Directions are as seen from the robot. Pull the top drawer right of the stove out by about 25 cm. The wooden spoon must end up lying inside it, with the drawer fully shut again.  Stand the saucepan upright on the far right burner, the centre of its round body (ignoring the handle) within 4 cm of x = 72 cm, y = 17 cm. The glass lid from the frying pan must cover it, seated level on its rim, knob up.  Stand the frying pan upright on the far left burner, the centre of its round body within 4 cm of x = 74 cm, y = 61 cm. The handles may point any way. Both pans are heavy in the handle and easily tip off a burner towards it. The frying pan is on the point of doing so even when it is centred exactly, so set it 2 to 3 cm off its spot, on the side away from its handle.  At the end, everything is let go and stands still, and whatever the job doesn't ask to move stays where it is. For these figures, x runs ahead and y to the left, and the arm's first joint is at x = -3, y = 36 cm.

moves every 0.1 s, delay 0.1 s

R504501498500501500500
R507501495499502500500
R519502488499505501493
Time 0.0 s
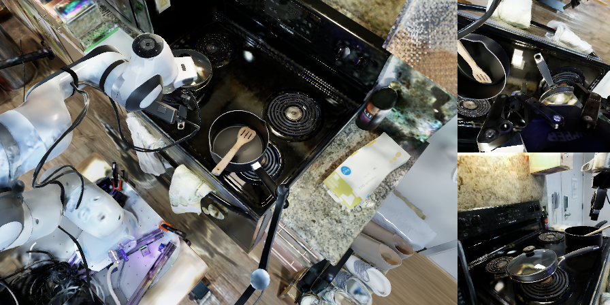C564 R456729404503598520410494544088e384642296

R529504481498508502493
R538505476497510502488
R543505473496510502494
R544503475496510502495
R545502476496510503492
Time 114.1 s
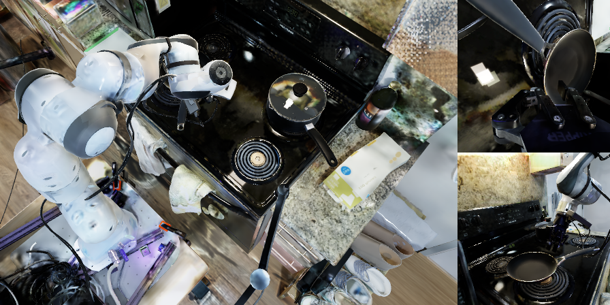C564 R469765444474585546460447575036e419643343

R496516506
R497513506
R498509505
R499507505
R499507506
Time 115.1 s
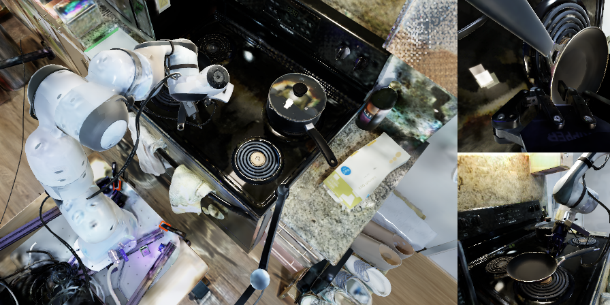C564 R467772447474585546461447575036e422645347

R501500502
R501500502500501499463
R500500502500501499463
R500500501500501499466
R500501500500501499475
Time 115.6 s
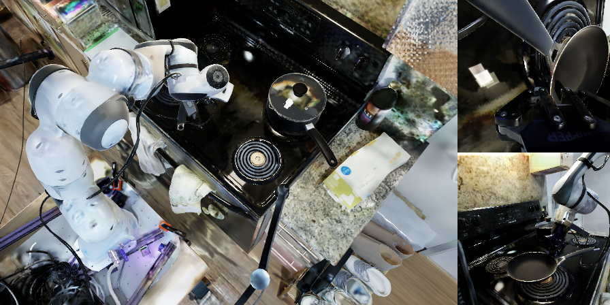C564 R467772447475585546460447575015e423645347

R500501499500501500484
R500501498500501500493
R500500498
R500500498
R500500497
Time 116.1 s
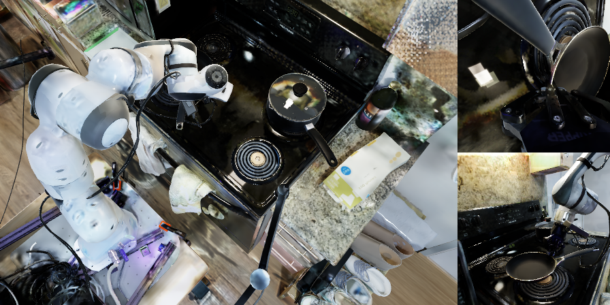C564 R468772448476585547461447576004e422645347

R500500497
R500500497
R500500497
R500500497
R500500497
R500500497
R500500497
R499500498
R499500498
R499500498
R499500498
R499500498
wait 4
R499494501
R499489501
R501473505
R504457509
R511454523500499501496
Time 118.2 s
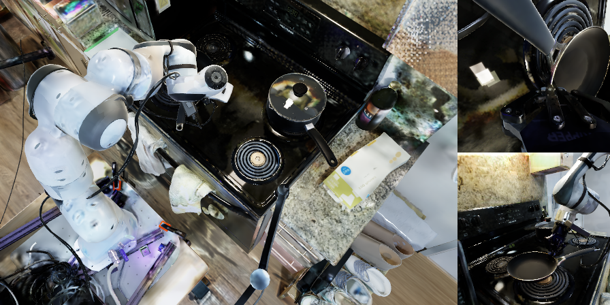C564 R468771446477586546459449576004e422645347

R517454537
R523460548501499502496
R519471542
R522482545501500503496
R525490549500499504496
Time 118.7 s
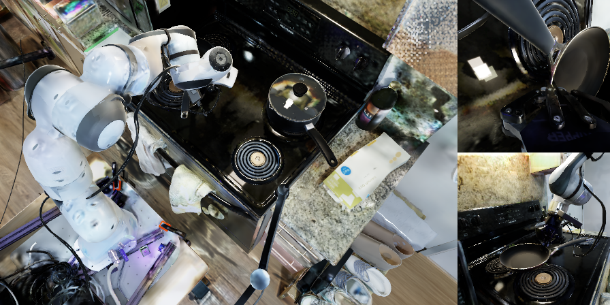C564 R473761455477586546457449574004e423646348

R529493555500499504496
R526493549500500503496
R528492551500500503496
R528492552500500503496
R531490556500499503496
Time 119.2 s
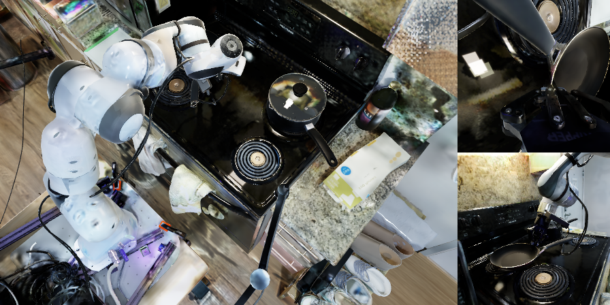C564 R479762467475586544455449573004e430652355

R526489549501500503496
R528492550501500503496
R528495550500500503496
R526495546500500503496
R524501543500501503496
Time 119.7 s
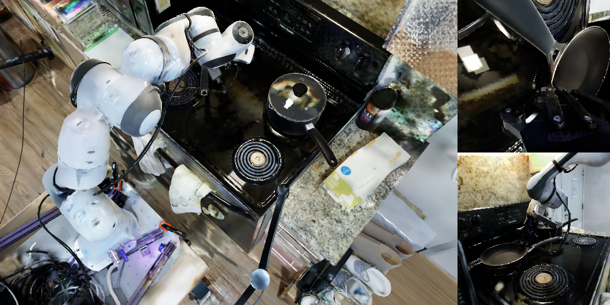C564 R486763480474586544453449572004e437661363

R521505538500501503496
R517504531500501503496
R514504526
R512503522500502502496
R510501519
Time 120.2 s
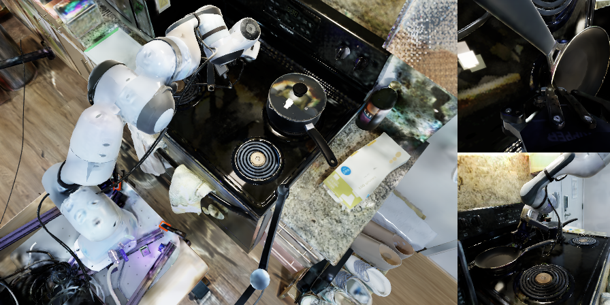C564 R490769487473586544453448571004e441669369

R509499517
R508496516
R508496515
R508496515
R508498515
